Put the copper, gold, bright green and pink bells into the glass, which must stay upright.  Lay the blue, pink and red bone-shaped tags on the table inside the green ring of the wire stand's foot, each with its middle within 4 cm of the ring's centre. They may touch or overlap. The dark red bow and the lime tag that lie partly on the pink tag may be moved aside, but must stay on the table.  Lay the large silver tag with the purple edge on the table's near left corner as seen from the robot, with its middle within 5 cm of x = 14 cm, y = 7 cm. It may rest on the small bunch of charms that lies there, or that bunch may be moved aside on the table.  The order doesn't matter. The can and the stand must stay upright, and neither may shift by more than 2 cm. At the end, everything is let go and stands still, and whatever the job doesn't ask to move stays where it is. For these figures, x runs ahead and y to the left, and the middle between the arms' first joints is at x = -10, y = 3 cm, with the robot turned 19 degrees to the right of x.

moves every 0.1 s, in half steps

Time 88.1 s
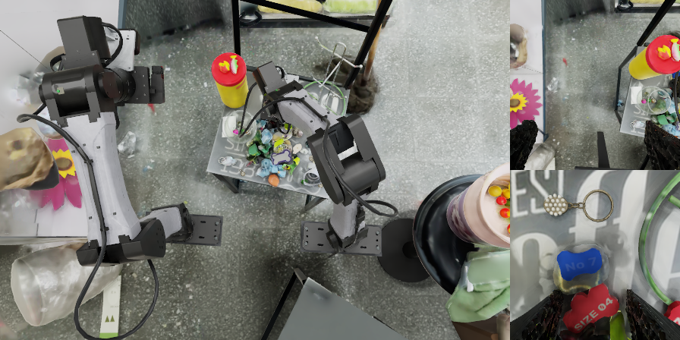C578 R512745343504596528599500483057 L436669330501588547600500498094

R500504496
R500502496
R500502496
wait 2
R499500497497500501495
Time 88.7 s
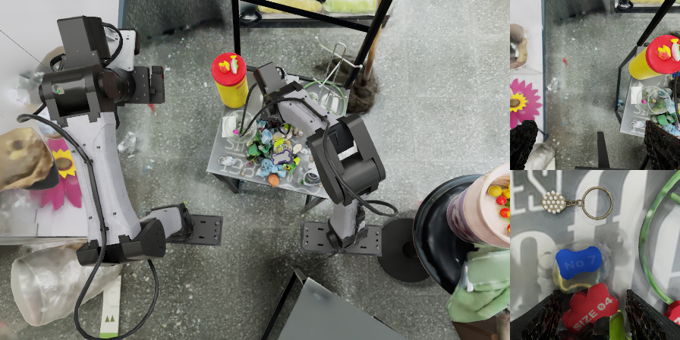C578 R512745342505596527599500483056 L436669330501588547600500498094

R501500498497500501495
R498500499497500501494
R497500498499500502494
R496500500499500502494
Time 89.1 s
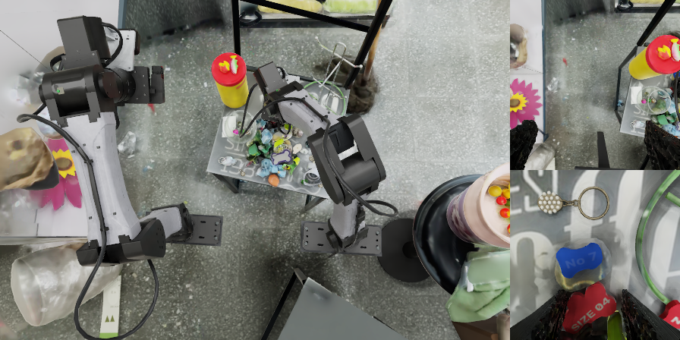C578 R513745342505596527598500482048 L436669330501588547600500498094

R496500500499498502494
R496500500499498502494
R497500501499498502494
R497500501499498502494
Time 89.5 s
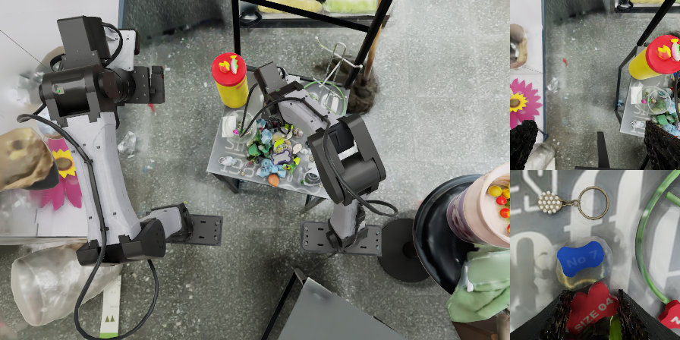C578 R513745342505596527598500482042 L436669330501588547600500498094

R497500501500498500494
R497500501500498500495
R497500501500498500507
hold
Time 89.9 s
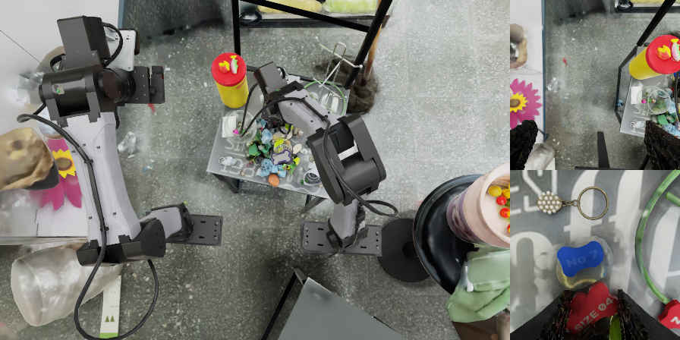C578 R513745342505596527598500482042 L436669330501588547600500498094

hold
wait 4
R497474508504500500504
R496448517509500501500
R500440519524502496500
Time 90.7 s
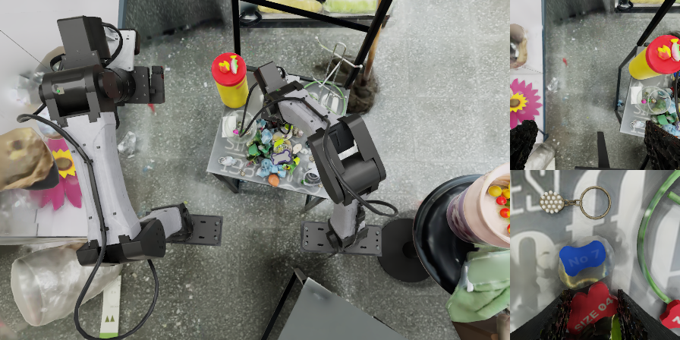C578 R512745343504596527598501482042 L436669330501588547600500498094

R503434525539504494500
R508434524548506493500
R506436523553508491500
R505436532555508493500
